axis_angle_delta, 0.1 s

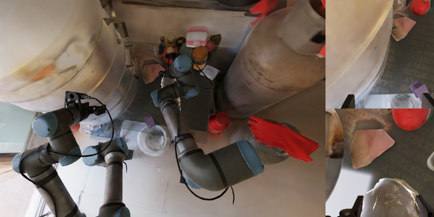R 558 -64 754, 21 32 -92, 28 -92 -26, 72. L 269 234 949, 48 -1 -88, 0 -100 1, 88. Camera 126 -215 1715, 22 15 -96, 17 -98 -11

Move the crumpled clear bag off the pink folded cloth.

right position: 0.1 -11.1 -4.8; rotation: 0.00 0.01 -1.00 9.9; gripper: 3.3
